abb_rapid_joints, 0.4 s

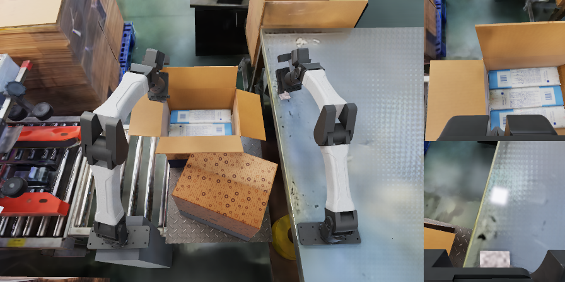R joints 5 153 139 -43 -5 -7, 601 -292 334, 54 12 -83, 22 -97 0, 43. L joints -15 125 112 -47 -4 -12, 491 224 421, 50 -5 -86, -5 -100 4, 0. Camera -122 46 1212, 48 -1 -88, -2 -100 0
T_ROB_R: MoveAbsJ [4.8,152.6,139.3,-43.5,-4.5,-6.9], vmax, fine, tool0;
T_ROB_R: g_MoveTo 42.8;
T_ROB_L: MoveAbsJ [-14.6,125.2,112.3,-47.4,-4.1,-11.5], vmax, fine, tool0;
T_ROB_L: g_MoveTo 0.0;

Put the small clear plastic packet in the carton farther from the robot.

T_ROB_R: MoveAbsJ [5.8,150.8,144.5,-50.1,-3.8,-5.7], vmax, fine, tool0;
T_ROB_R: g_MoveTo 38.1;
